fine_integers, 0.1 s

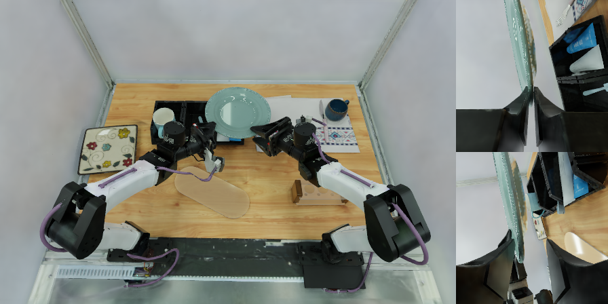R 339 -69 196, 74 59 -32, -24 -20 -95, 42. L 353 73 211, 59 -75 -31, -19 24 -95, 7. Camera -172 10 947, 51 2 -86, 2 -100 -1
33863,-6939,19606,-17517,8378,-6142,4211,35321,7260,21125,-7417,21473,-15619,695

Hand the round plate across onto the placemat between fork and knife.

34439,-6783,21077,-17239,8172,-6361,4224,35321,7149,21065,-7461,21524,-15624,0
